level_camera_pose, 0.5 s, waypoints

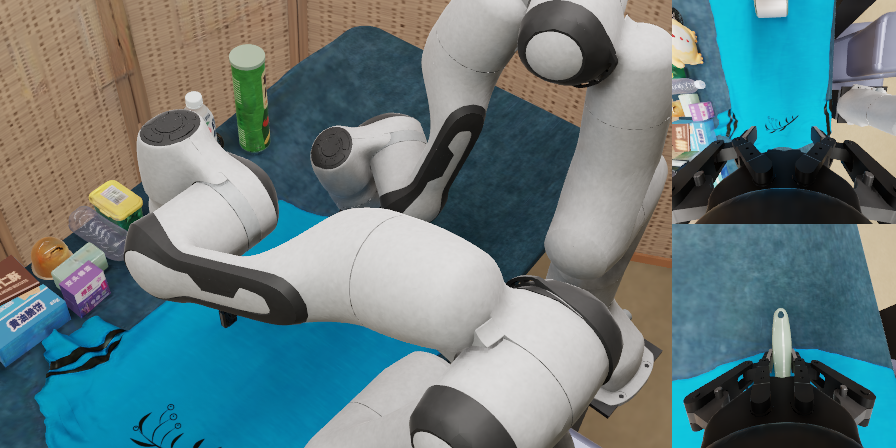R 85 1265 1071, 28 92 29, 74 -1 -67, 25. L -179 1022 731, 2 100 -1, 73 -2 -69, 85. Camera 1317, 0 76 65, 100 0 0
R521816518528592529574499433025 L455755433502600499573498431085

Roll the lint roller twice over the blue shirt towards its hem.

R538817536525593529576500434000
